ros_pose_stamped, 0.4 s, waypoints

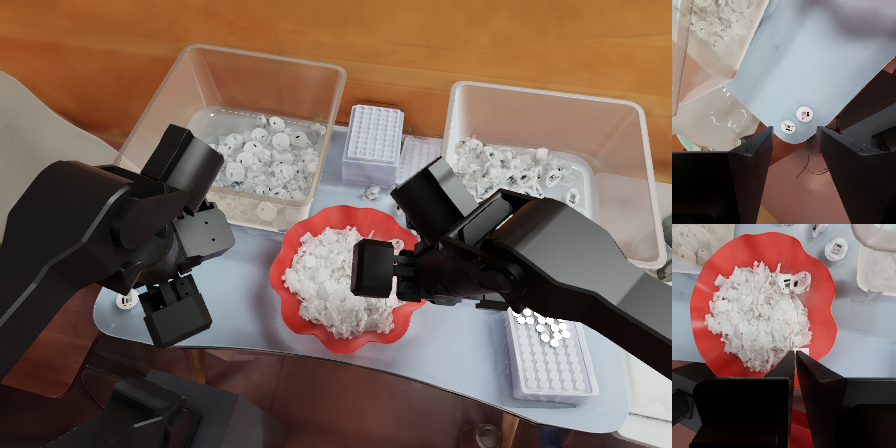R 244 45 125, 19 29 -94, 23 -94 -25, 0. L 172 352 152, 17 34 -92, -70 -62 -36, 40. Camera 27 82 636, 48 13 -87, 26 -97 -1
right_pose: {position: {x: 0.2441, y: 0.0455, z: 0.1248}, orientation: {x: -0.979, y: -0.100, z: -0.111, w: 0.138}}
right_gripper: {position: 0.0004}
left_pose: {position: {x: 0.1725, y: 0.3520, z: 0.1515}, orientation: {x: -0.900, y: 0.390, z: -0.008, w: 0.194}}
left_gripper: {position: 0.0398}

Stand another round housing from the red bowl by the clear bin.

right_pose: {position: {x: 0.2077, y: 0.0935, z: 0.1992}, orientation: {x: -0.930, y: -0.160, z: -0.134, w: 0.303}}
right_gripper: {position: 0.0000}
left_pose: {position: {x: 0.1725, y: 0.3520, z: 0.1513}, orientation: {x: -0.900, y: 0.390, z: -0.008, w: 0.194}}
left_gripper: {position: 0.0407}
